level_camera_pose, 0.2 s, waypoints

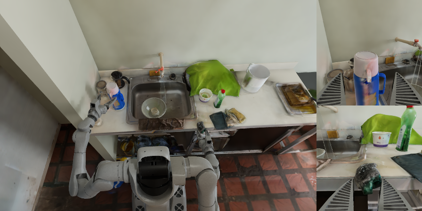R 338 1344 637, -4 35 93, 100 -1 4, 64. L -409 1067 799, 22 27 94, 97 0 -23, 118. Camera 1342, -2 83 56, 100 2 0
R584836409496535593600499504064 L398767450522527594597500477118

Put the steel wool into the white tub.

R584836410496535594600499504066 L398767453522527594597500477120
